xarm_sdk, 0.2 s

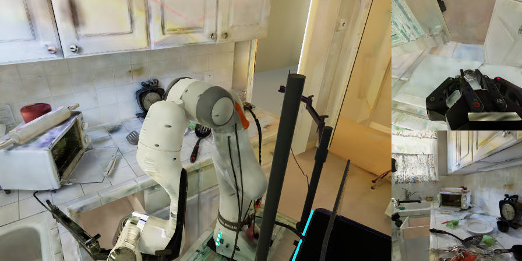R 176 346 -138, 37 -33 -87, 33 92 -22, 32. Camera -324 661 721, 54 -70 -47, -79 -61 0
arm.set_servo_cartesian([176.4, 346.5, -137.6, -166.0, 26.4, 166.9])
arm.set_gripper_position(316)

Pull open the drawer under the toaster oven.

arm.set_servo_cartesian([162.4, 349.2, -136.7, -164.1, 26.3, 166.7])
arm.set_gripper_position(0)
